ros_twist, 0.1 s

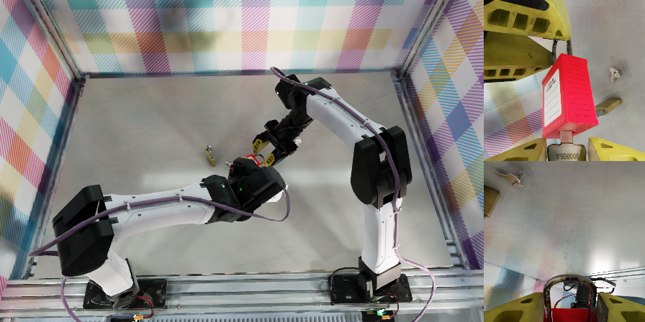R 322 -44 138, -24 58 -78, -78 -59 -20, 29. L 264 8 174, 82 -6 -57, -55 22 -81, 22. Camera -174 22 948, 51 -1 -86, -2 -100 0

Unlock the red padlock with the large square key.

right_twist: {linear: {x: -0.001, y: 0.001, z: -0.004}, angular: {x: 0.00, y: 0.00, z: 0.00}}
right_gripper: {position: 0.000}
left_twist: {linear: {x: 0.000, y: 0.000, z: 0.000}, angular: {x: 0.06, y: -0.10, z: -0.11}}
left_gripper: {position: 0.011}
